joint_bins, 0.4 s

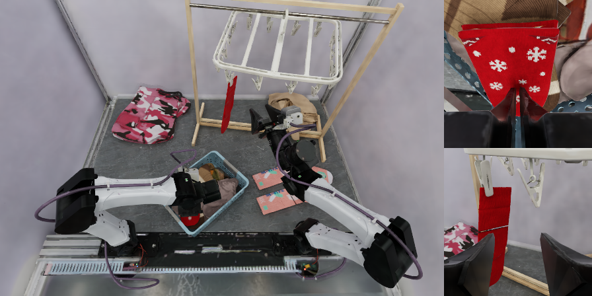R joints 35 56 36 42 14 -7, 314 -134 374, 86 33 38, 35 -94 1, 49. L joints -71 83 54 -58 -22 -76, 104 93 70, 36 8 -93, 10 -99 -5, 3. Camera -193 1 891, 57 -2 -82, -1 -100 2

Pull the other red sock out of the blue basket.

128 128 128 128 128 128 149 133 114 180 81 129 163 0
